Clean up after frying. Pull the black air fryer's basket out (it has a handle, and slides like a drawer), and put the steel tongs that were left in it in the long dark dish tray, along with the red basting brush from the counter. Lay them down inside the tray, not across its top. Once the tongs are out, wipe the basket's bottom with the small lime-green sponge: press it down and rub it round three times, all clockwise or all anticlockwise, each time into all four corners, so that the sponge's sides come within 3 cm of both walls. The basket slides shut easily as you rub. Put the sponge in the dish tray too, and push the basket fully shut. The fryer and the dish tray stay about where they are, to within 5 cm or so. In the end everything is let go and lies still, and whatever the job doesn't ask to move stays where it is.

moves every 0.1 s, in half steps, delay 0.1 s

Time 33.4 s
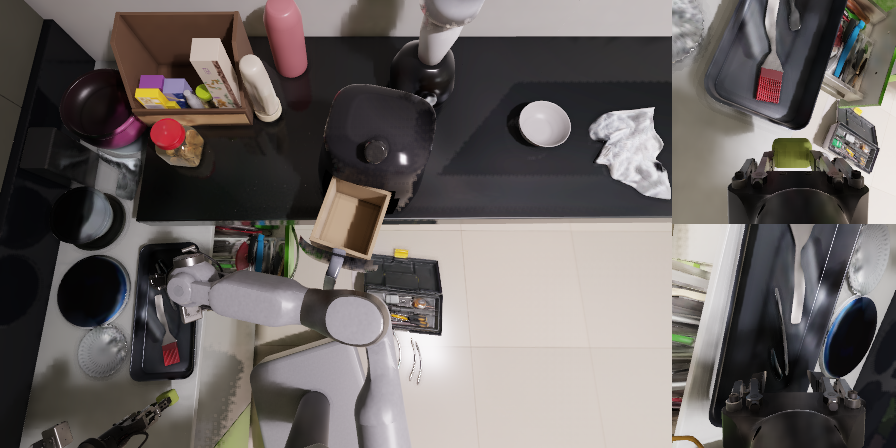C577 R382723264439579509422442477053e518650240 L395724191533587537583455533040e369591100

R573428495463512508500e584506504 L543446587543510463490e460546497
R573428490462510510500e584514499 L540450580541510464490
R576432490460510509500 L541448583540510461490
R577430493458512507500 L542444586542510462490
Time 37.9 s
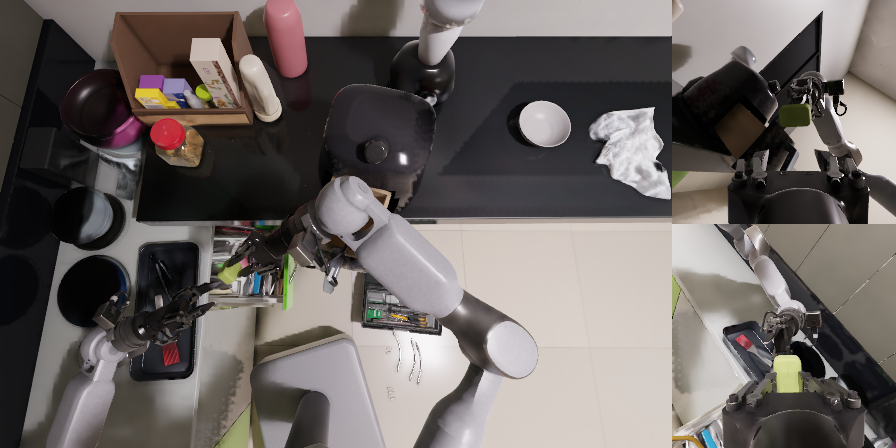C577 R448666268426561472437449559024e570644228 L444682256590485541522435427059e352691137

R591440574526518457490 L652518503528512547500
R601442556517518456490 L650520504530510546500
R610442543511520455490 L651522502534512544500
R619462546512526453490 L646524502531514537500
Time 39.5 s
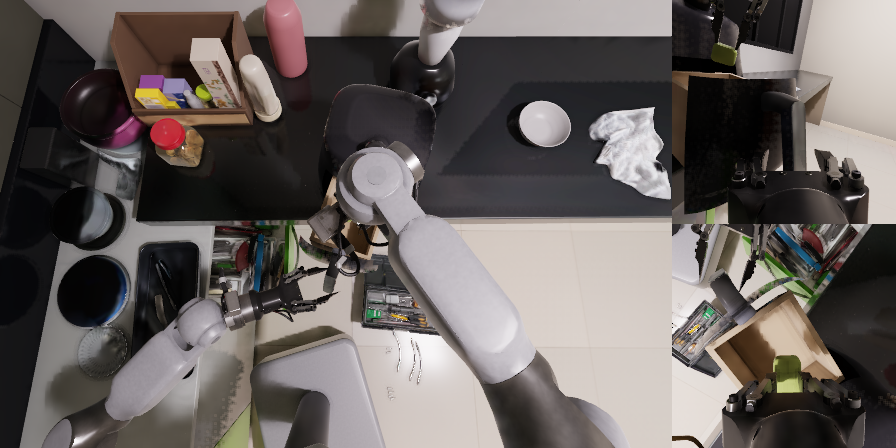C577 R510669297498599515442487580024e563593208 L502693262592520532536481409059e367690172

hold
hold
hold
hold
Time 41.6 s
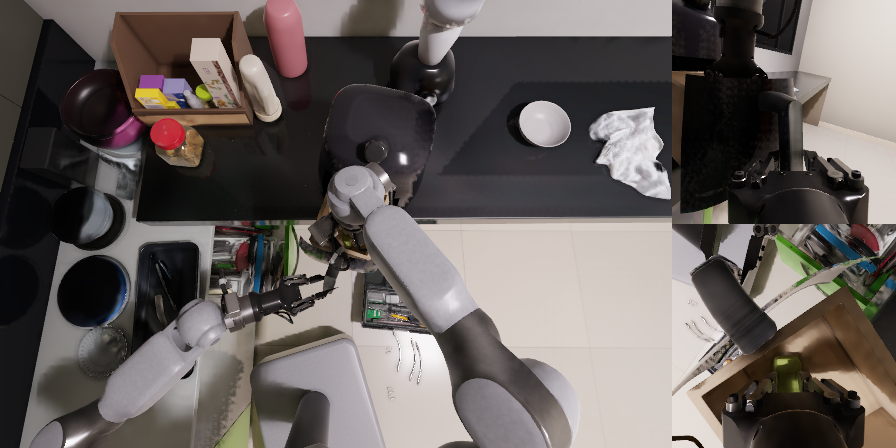C577 R511703288505600493442509581024e555599218 L502693261593520532535481408028e365685173

hold
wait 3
R500502500
R500506500
R500506500
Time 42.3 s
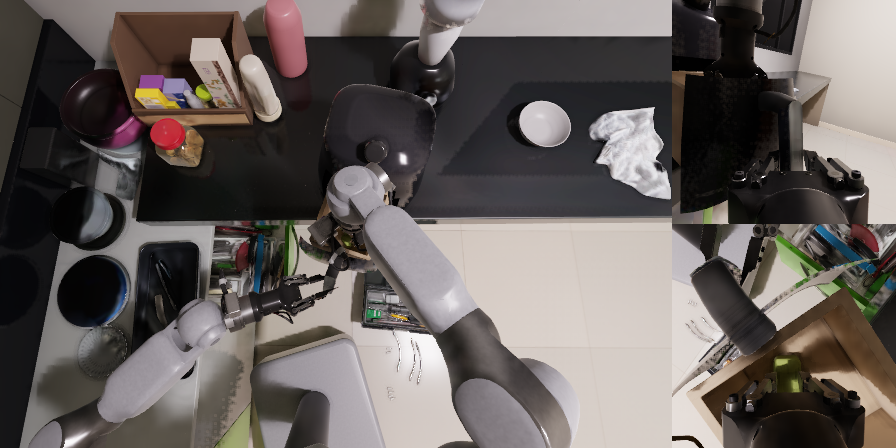C577 R511703288504600493442508581024e554599218 L502693261593519532535481408028e365685173

R501504498e492494498
Re492494498
hold
hold
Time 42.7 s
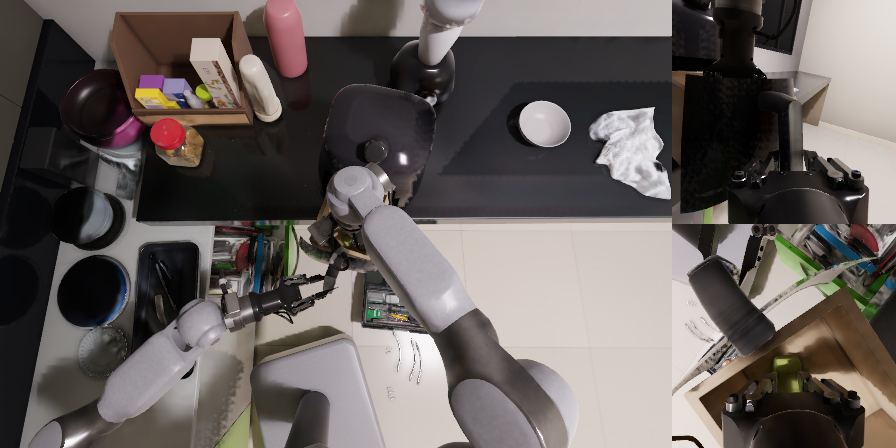C577 R511704288505600493442508581024e553598218 L502693261593519532535481408028e365685173

hold
R497500505500500500516
R491498511500500500516
R491492511500500500513
R494484506e479486497
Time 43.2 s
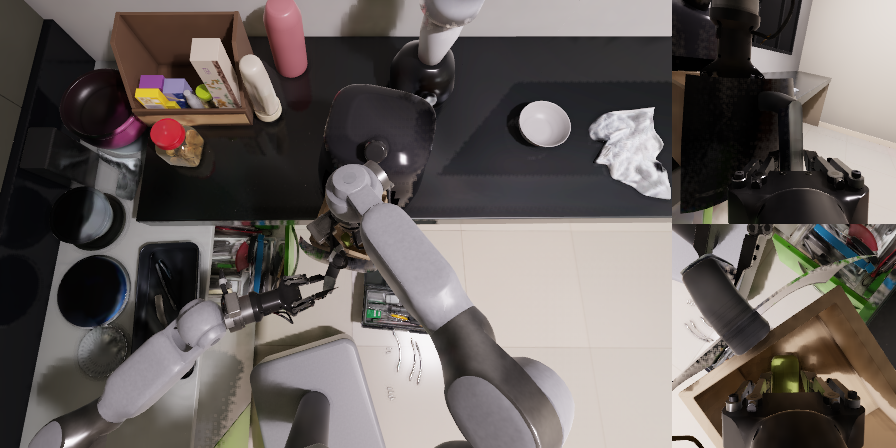C577 R510703289505600493442509581038e552598219 L502693261593519532536481408028e365685173

R496488502e483486494
R501492505
R501498503
hold
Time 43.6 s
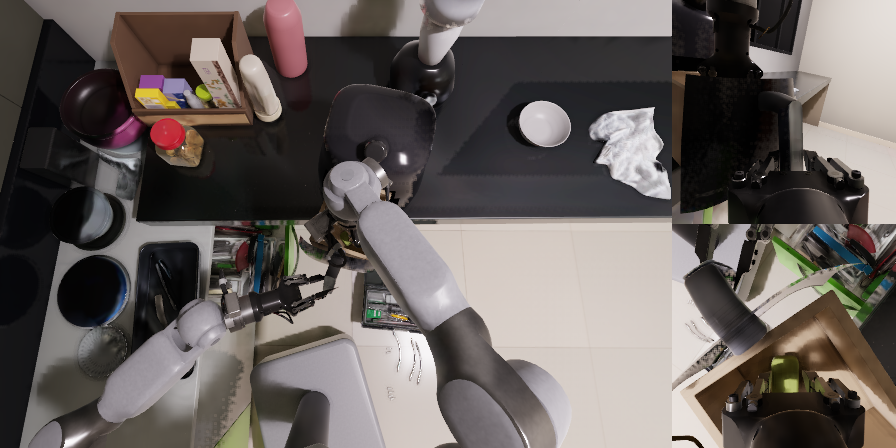C577 R510702289505600493442509581039e550597218 L502693261593519532536481408028e365685173

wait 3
R501498503500500500461
R499498502500500500461
R500498500500500500474
R501500498500500500477e492494498
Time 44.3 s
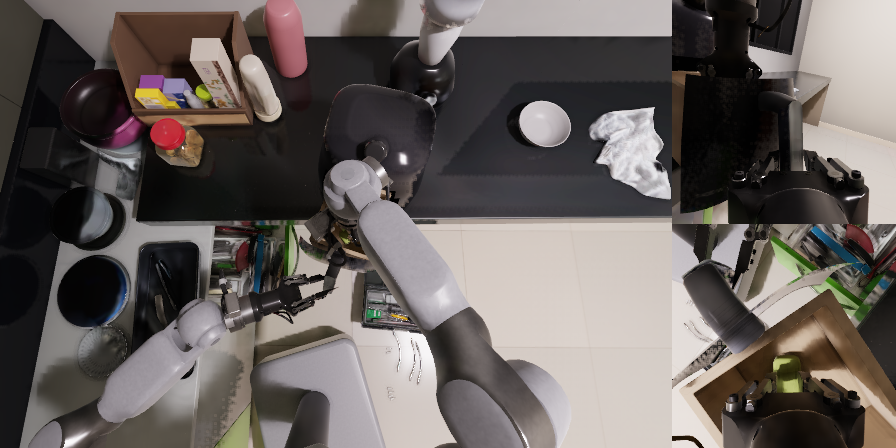C577 R510702290504600493442508581024e550596218 L502693261593519532536481409028e365685173

R504504493500500500477e491490495
R508508491500500500477
R508508491
R508508491
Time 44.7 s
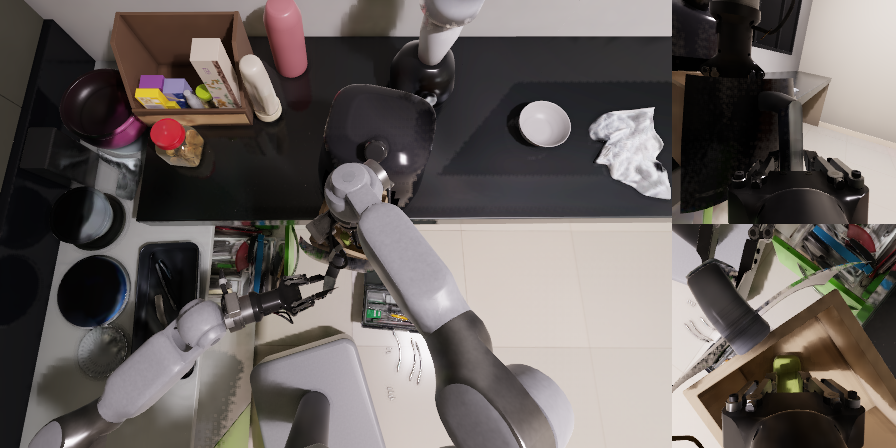C577 R511703288504600493442508581024e550595217 L502693261593519532536481409028e365685173

R506506494
R504502498e490492497
Re489494498
hold
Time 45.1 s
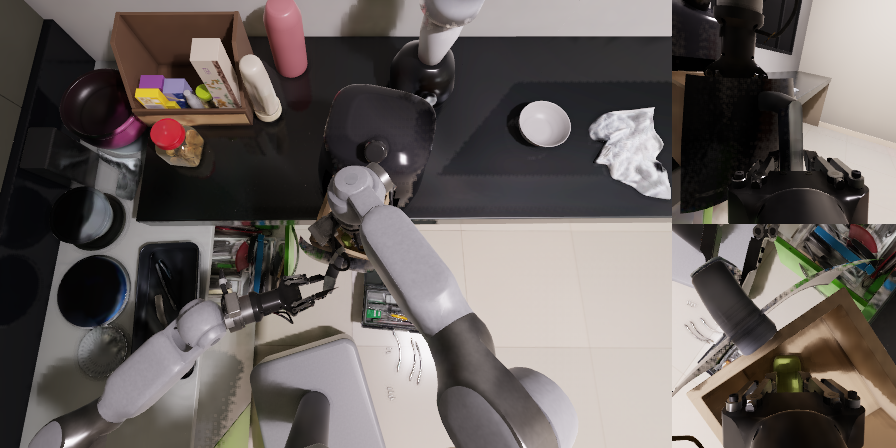C577 R511703288504600493442508581024e550595217 L502693261593519532536481409028e365685173

hold
hold
R472500509504500512490
R439500517510502527490
R444500511507500523490
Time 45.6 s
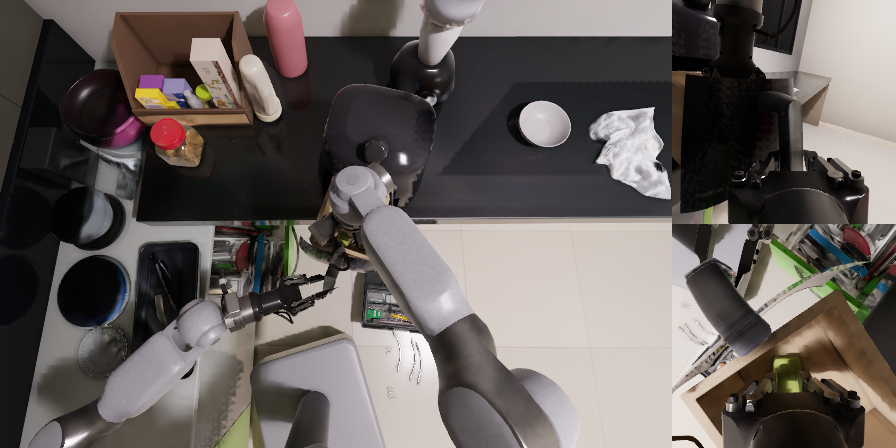C577 R506703290495600497442500582024e551595216 L502693261593519532536481409028e365685173

R485502528510500506490
R506502555518500497490
R516504551516500496490
R520502552515502495490e505510508
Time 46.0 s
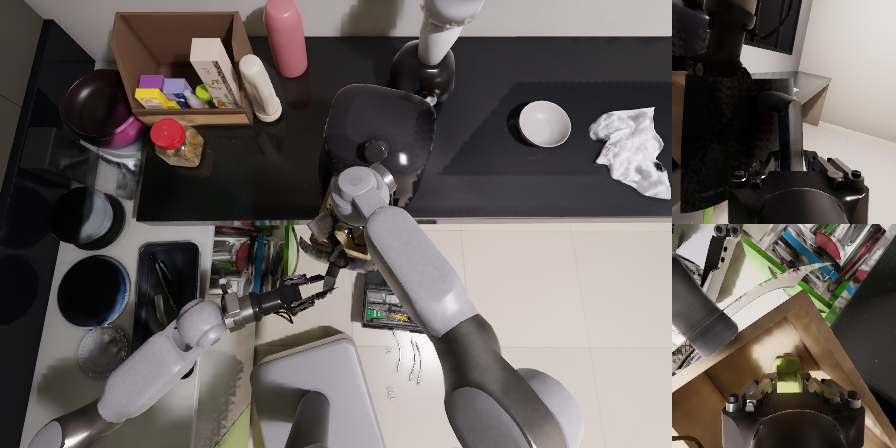C577 R505703298494600507442491581024e552595217 L502693261593519532536481409028e365685173

R523500563519502492490
R535502531508502484490
R550504490495502474490
R555504479491502472490
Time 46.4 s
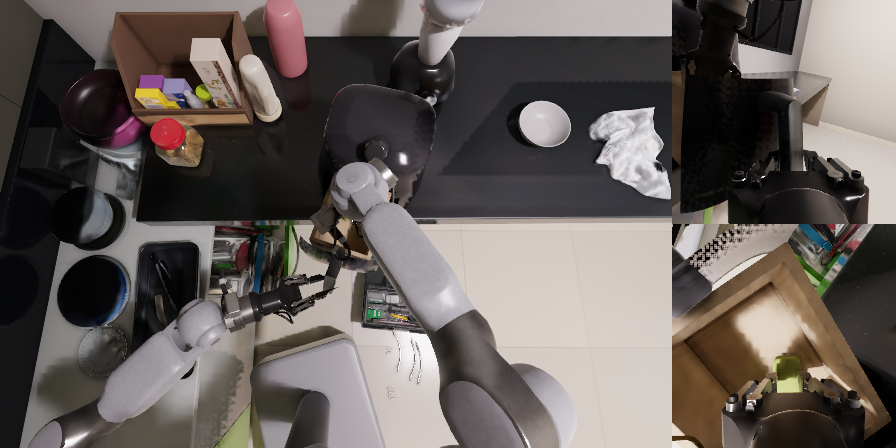C577 R512702304505599513441493581024e550596218 L502693261593519532536481409028e365685173

R555504482492502474490
R524506461486502489490e498504503
R490506438477502503490e510506503
R476508446481500508490
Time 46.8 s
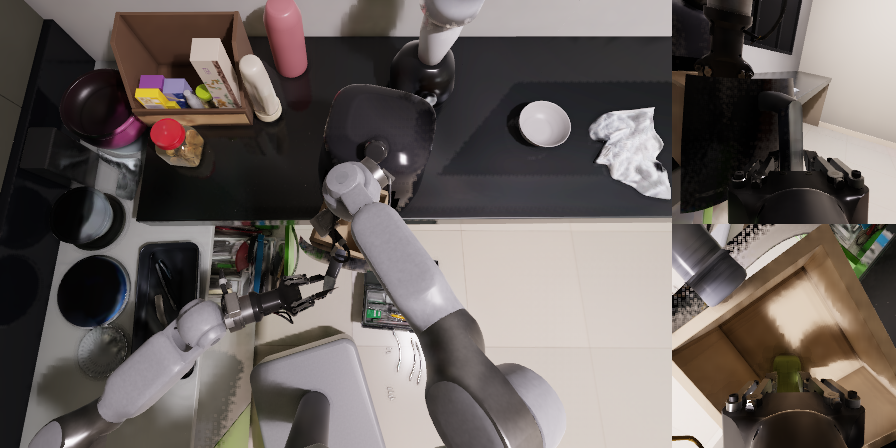C577 R517702296514599502443506582024e547595218 L502693261593519532536481409028e365685173

R476508446482500506490
R474508431480500506490
R460508462490500517490
R447508499502500527490
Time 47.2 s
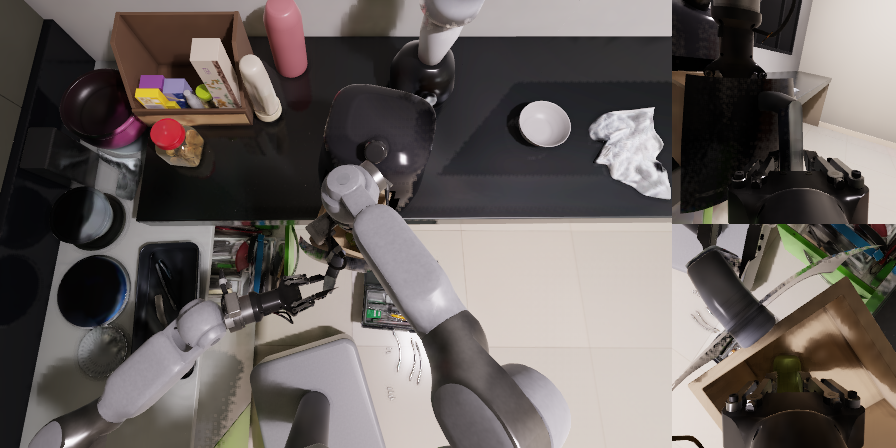C577 R512703288508599493443510581024e550595217 L502693261593519532536481409028e365685173

R441504513509500528490
R439498512508498526490
R471498532512498512490
R510502553517500499490
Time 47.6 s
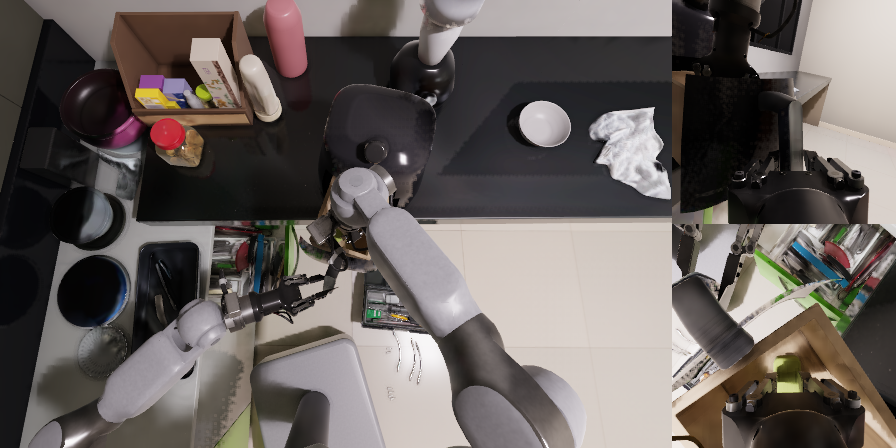C577 R504703292493600499442496581024e554597217 L502693261593519532536481409028e365685173

R518502551516500496490
R521504550516502493490
R523502563519502492490
R538504530508502484490
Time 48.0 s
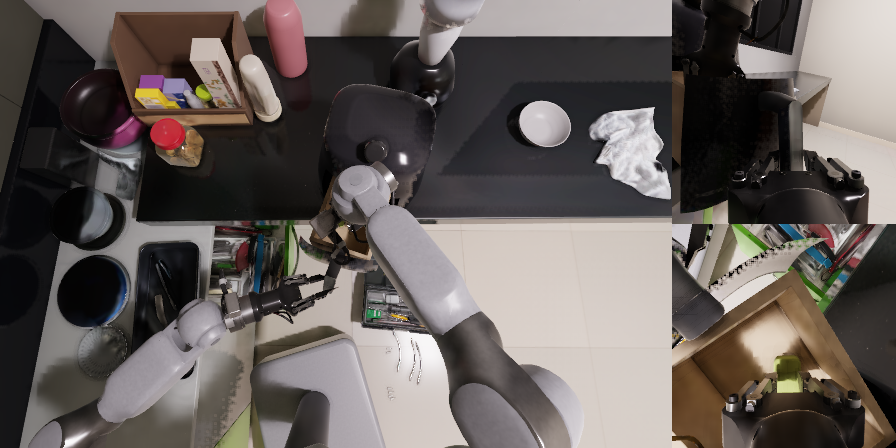C577 R507702305496599514442486580024e552596217 L502693261593519532536481409028e365685173

R555506491495504474490
R557506478490502470490
R556504480490502473490e484502507
R522506460486502489490e500506504
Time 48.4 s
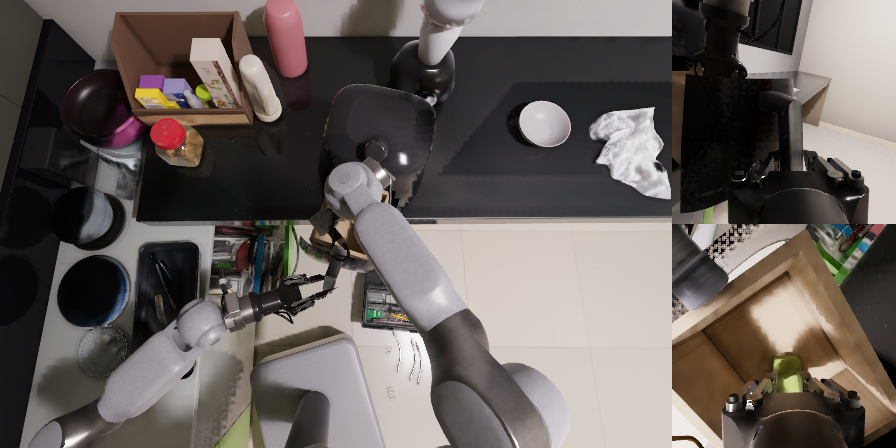C577 R518702303515598510442501581024e548595218 L502693261593519532536481409028e365685173

R483508439479502504490
R476508443480500506490
R477508442481498505490
R476508432480500506490
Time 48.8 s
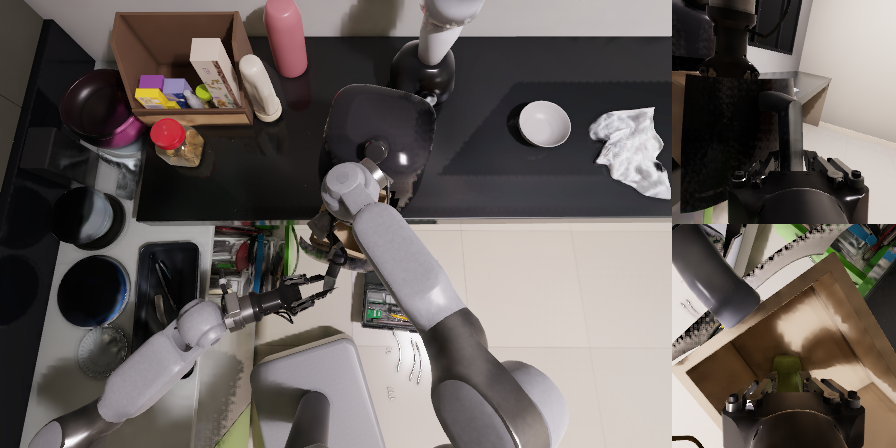C577 R515703292513599497443510581024e550596218 L502693261593519532536481409028e365685173

R460508462490500517490
R447508499502500527490
R439504512508500530490e520504494
R440498511507498527490e515502495
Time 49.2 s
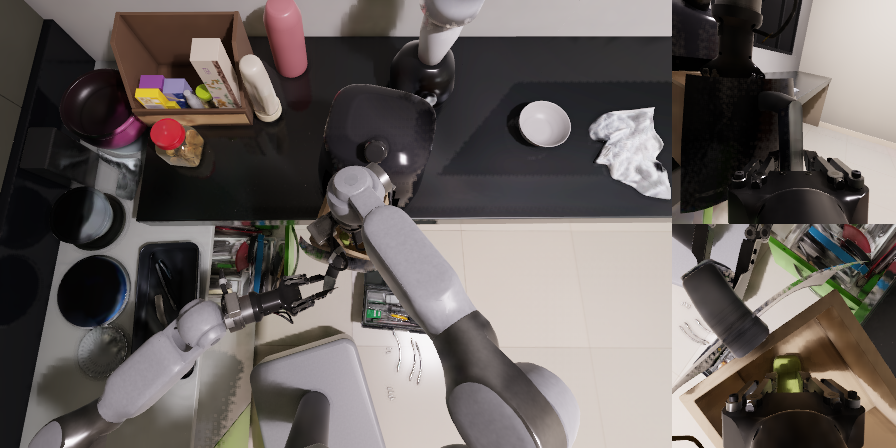C577 R506703290497600496442501582024e553597217 L502693261593519532536481409028e365685173

R479500532513498510490
R511502556520500498490
R518500551518502494490
R523498551516502493490
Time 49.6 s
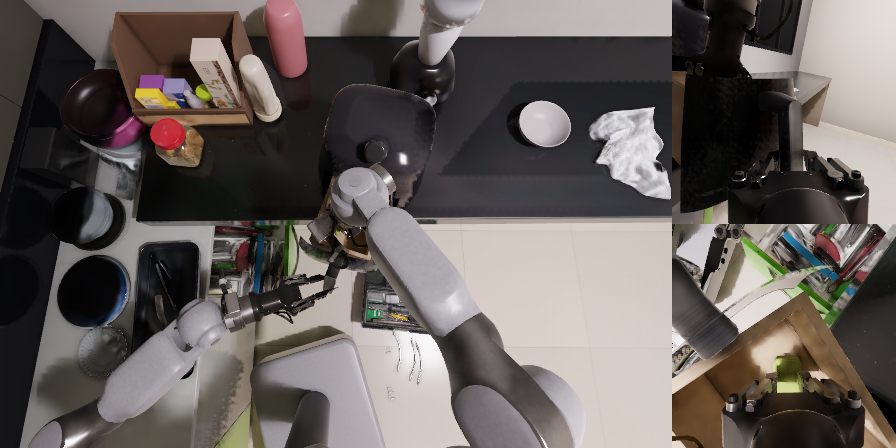C577 R505703298494600507442490581024e554597217 L502693261593519532536481409028e365685173

R525498564519502492490e501512510
R540502531508502484490e494508510
R547504491494502475490
R550502479490502473490
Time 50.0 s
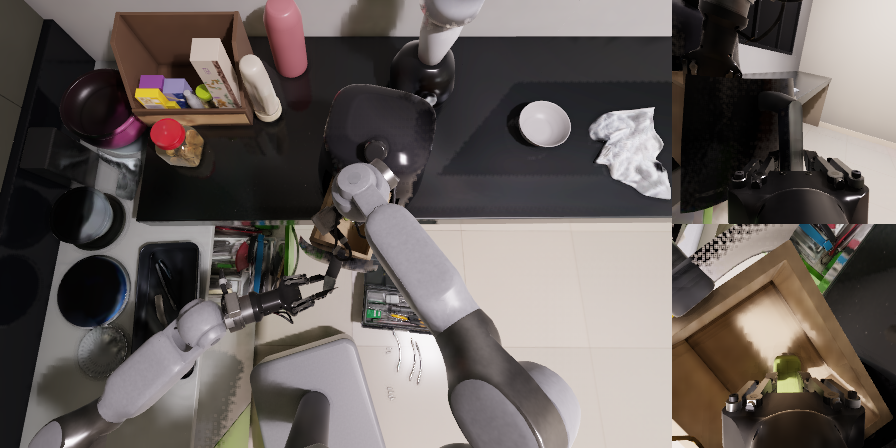C577 R512702304506599513441493581024e552597218 L502693261593519532536481409028e365685173

R553504483491502476490
R520506463486502489490
R487508441480502502490
R476506446481500505490
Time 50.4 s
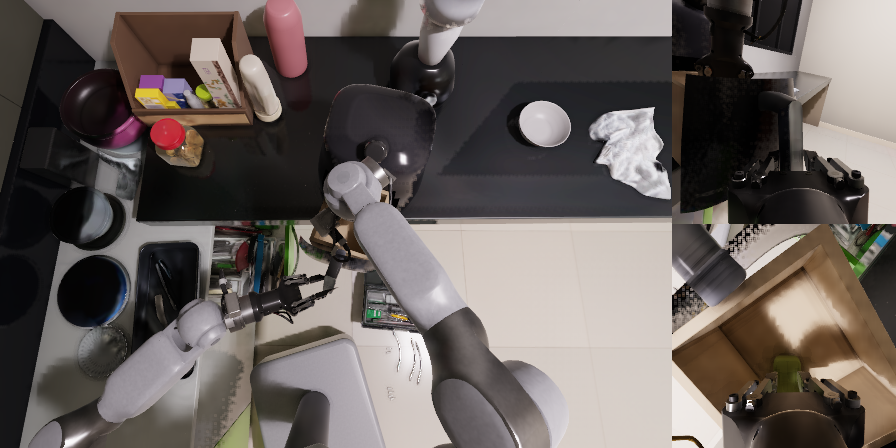C577 R517702297514599503443506582024e549596218 L502693261593519532536481409028e365685173

R478506443482500506490
R478508443482500506490
R483508450485500505490
R476508478495498509490
